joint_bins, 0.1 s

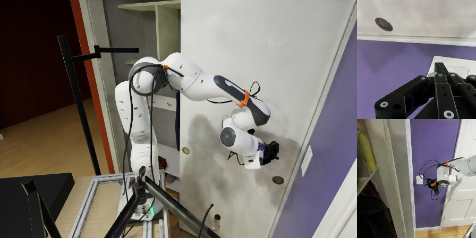R joints 1 -8 -6 -140 117 162 -35, 589 -53 229, 82 21 -53, 52 7 85, 0. Camera 60 -637 747, 12 89 -44, 99 -13 0

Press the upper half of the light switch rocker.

128 130 128 130 132 129 124 0
